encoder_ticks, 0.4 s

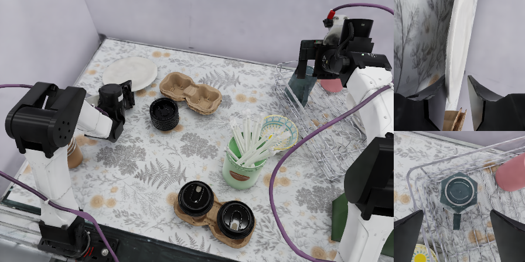R joints 6 130 121 -31 -7 -5, 600 -225 169, 75 19 -63, 25 -97 0, 91. L joints 2 121 47 53 -21 -98, 509 356 41, 85 40 -34, 30 16 94, 28. Camera -31 -23 750, 51 13 -85, 24 -97 0
2115,3524,3430,1693,1968,1994,91,2073,3422,2579,2649,1809,933,28

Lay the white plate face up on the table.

2121,3560,3434,1734,1996,2017,92,2068,3399,2553,2624,1812,928,28
